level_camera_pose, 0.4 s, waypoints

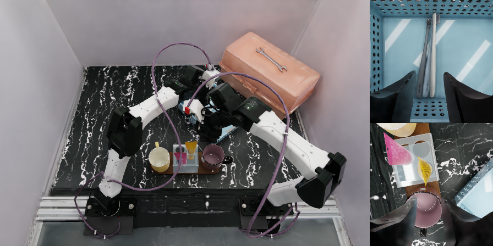R 60 718 377, -63 77 10, 17 1 99, 33. L 89 810 603, 60 66 45, 61 -1 -79, 37. Camera 943, 0 86 51, 100 0 0
R515679344437577510517501599033 L522702401560566545561499421037

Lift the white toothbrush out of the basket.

R518675345430569520529502596034 L534707406560566545561499421036
